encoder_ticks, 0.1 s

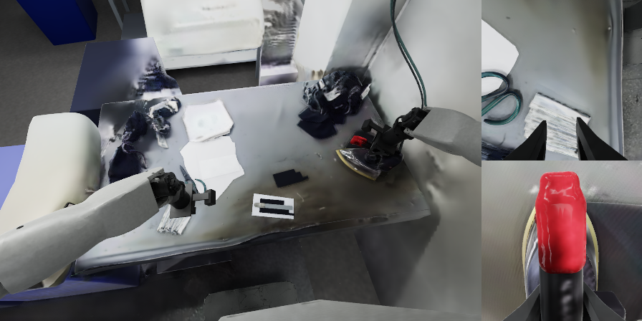R joints -53 -61 90 61 -35 -23 41, 576 -530 115, 14 15 -98, 77 -64 1, 31. L joints 42 53 -82 -101 -1 36 50, 431 173 136, -2 -19 -98, -99 10 0, 25. Torso joints -64. Base. Head -8 61. Camera 170 50 903, 48 -7 -88, -14 -99 0
1439,1359,3069,2740,1646,1789,2513,31,2528,2656,1117,899,2033,2457,2620,25,-64,0,0,2048,1952,2738

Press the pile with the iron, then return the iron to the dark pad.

1428,1358,3067,2736,1650,1786,2526,0,2528,2656,1117,899,2033,2457,2620,25,-64,0,0,2048,1952,2739
